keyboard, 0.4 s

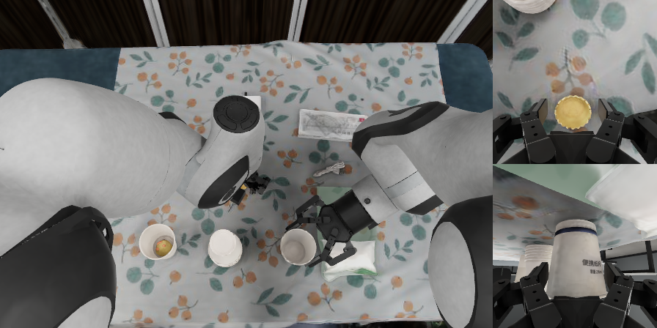R 114 775 117, -77 46 -45, 50 0 -87, 66. L -13 805 269, 0 100 1, -87 -1 50, 62. Camera 837, 0 93 36, 100 0 0

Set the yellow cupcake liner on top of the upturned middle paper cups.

L> x40
